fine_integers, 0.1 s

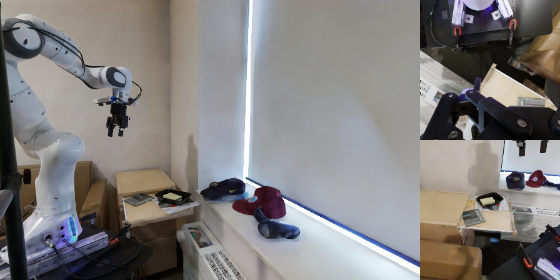R 310 73 411, -24 -5 -97, 12 99 -9, 86. Camera -377 -814 531, 88 45 -13, 46 -89 1
31008,7257,41061,-1942,-28906,1021,8589

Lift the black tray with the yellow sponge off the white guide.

36647,2681,36650,925,-29534,2428,8589
